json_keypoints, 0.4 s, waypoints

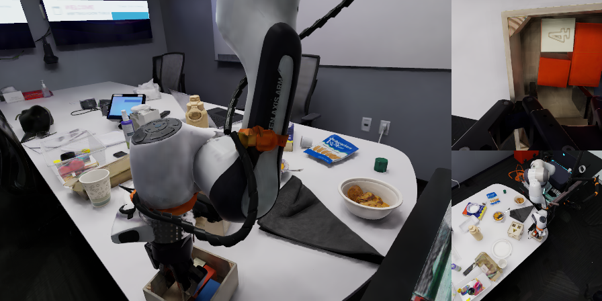R 409 408 30, 9 1 -100, -98 -19 -9, 43. Camera 68 550 483, 68 -60 -42, -68 -73 -8
{"arm": {"points": [398.1, 407.1, 149.7, 440.2, 414.5, 33.3, 378.6, 402.4, 27.3]}}

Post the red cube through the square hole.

{"arm": {"points": [395.7, 400.2, 152.2, 436.7, 407.9, 35.4, 375.3, 395.3, 30.0]}}
